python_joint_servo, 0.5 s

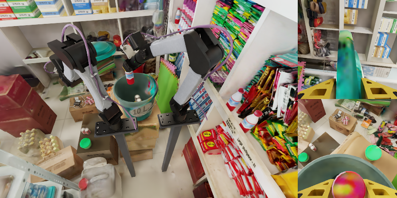R joints 36 78 48 -16 -4 -4, 298 69 152, 53 47 -71, 66 -75 0, 27. L joints 42 103 39 58 44 -91, 398 367 178, 100 -3 -7, 7 9 99, 23. Camera -373 54 638, 64 -10 -76, -15 -99 0
right.servo_j([0.622, 1.357, 0.844, -0.272, -0.073, -0.065])
right.gripper.move(0.027)
left.servo_j([0.740, 1.801, 0.689, 1.014, 0.773, -1.591])
left.gripper.move(0.023)

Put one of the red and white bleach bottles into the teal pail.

right.servo_j([0.635, 1.519, 0.651, 0.150, -0.112, -0.094])
right.gripper.move(0.000)
left.gripper.move(0.000)
